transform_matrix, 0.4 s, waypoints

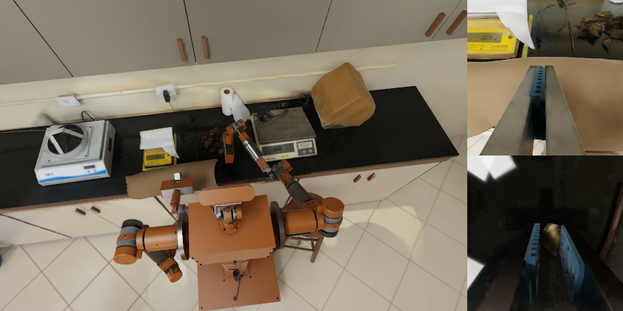R 529 -21 29, 0 9 -100, 100 -1 0, 14. L 388 247 141, 82 2 -57, 2 -100 -1, 0. Camera -200 -9 1369, 48 -3 -88, -11 -99 -2
right matrix: 0.012 1.000 0.003 0.529 0.996 -0.013 0.090 -0.021 0.090 0.002 -0.996 0.029; gripper: 0.014
left matrix: 0.575 0.025 0.818 0.388 0.009 -1.000 0.024 0.247 0.818 -0.006 -0.575 0.141; gripper: 0.000

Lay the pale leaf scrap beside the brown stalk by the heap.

right matrix: 0.015 1.000 0.000 0.539 0.995 -0.015 0.100 -0.027 0.100 -0.001 -0.995 0.014; gripper: 0.009
left matrix: 0.575 0.025 0.818 0.388 0.010 -1.000 0.024 0.247 0.818 -0.006 -0.575 0.141
